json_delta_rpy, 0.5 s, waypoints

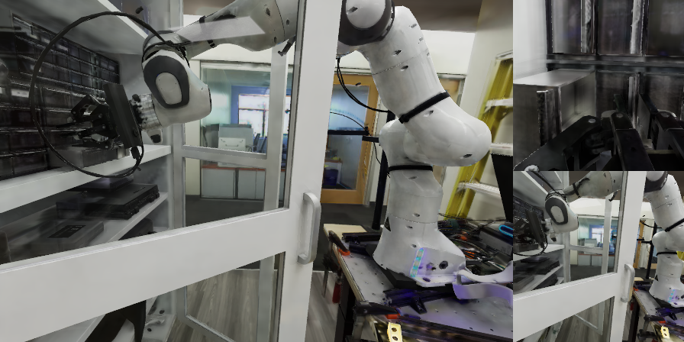R 853 55 90, 94 22 -27, 27 2 96, 18. Camera 375 579 126, 4 -98 -20, -100 -6 5

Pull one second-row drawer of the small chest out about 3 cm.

{"arm": {"position": {"x": -1.7, "y": 0.0, "z": -0.1}, "grip": 0.00}}
